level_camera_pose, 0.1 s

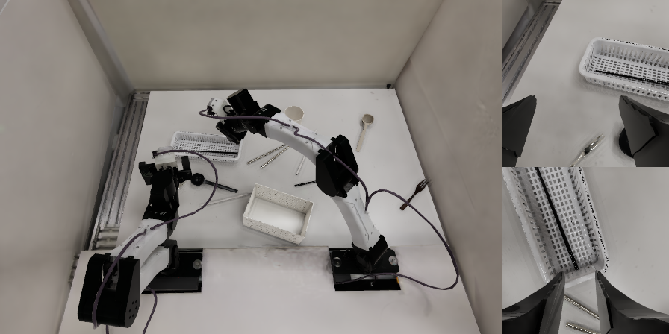R -72 821 592, -57 74 37, 40 -14 90, 30. L -274 816 470, -24 17 96, 97 8 23, 92. Camera 951, 0 87 49, 100 0 0
R482705398443574537540486590030 L431704368476517596597508523092

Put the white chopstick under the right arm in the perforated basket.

R504705397466579551579494561032
